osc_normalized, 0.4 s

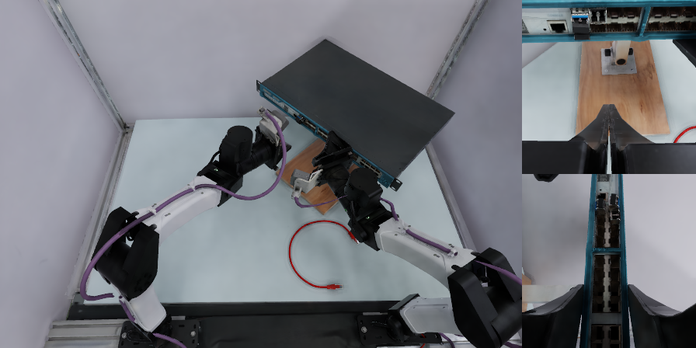R 403 -144 293, 92 39 3, -3 -3 100, 42. L 421 -39 260, 64 -75 -18, -76 -65 0, 0. Camera -124 20 925, 56 2 -83, -2 -100 -3

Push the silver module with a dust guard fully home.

[0.000, 0.000, 0.000, 0.000, 0.000, 0.000, 0.19, 0.042, 0.012, 0.139, -0.074, -0.104, 0.026, 1.00]
